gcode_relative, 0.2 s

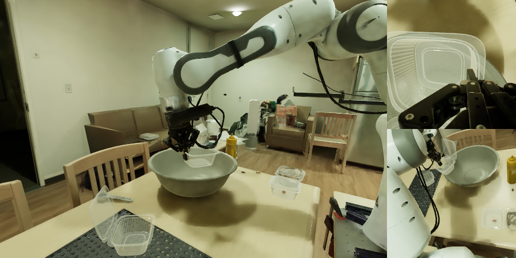R 601 229 216, -12 -18 -98, 48 85 -22, 3. Camera 229 747 463, 54 -81 -23, -83 -56 2

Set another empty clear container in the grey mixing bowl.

G91 G1 X29.0 Y-36.3 Z-29.5 A-0.4 B0.2 C-0.1 S0.1
